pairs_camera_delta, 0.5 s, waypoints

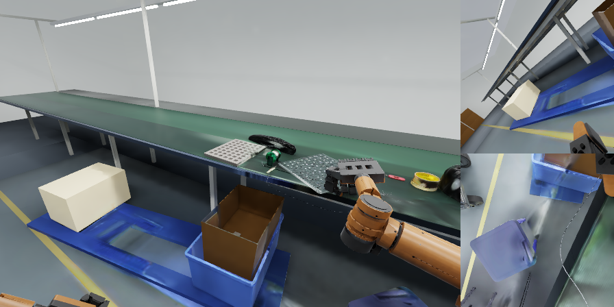R 443 153 865, 1 88 47, -82 27 -50, 21, tips -97 -81 142, -86 -98 138, -61 -115 138, -37 -90 43, -19 -109 34. L -491 529 763, -27 0 96, 96 -5 27, 151, tips -94 46 167, -183 208 115, -159 231 111, -37 91 42, -18 109 35. Base. Camera 491, -1 -92 -40

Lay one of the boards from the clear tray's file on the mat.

R: position x=-1 y=+2 z=-2 rotation rx=+0.0 ry=-9.7 rz=-4.1 grip=-1 thumb thumb_x=+0 thumb_y=+1 thumb_z=+1 index index_x=-1 index_y=-1 index_z=+0 middle middle_x=+0 middle_y=+0 middle_z=-1 ring ring_x=+0 ring_y=+0 ring_z=+0 little little_x=+0 little_y=+0 little_z=+0 | L: position x=+0 y=+0 z=+0 thumb thumb_x=+0 thumb_y=+0 thumb_z=+0 index index_x=+0 index_y=+0 index_z=+0 middle middle_x=+0 middle_y=+0 middle_z=+0 ring ring_x=+0 ring_y=+0 ring_z=+0 little little_x=+0 little_y=+0 little_z=-1 | base forward=+0 left=+0 turn_left=+0.0
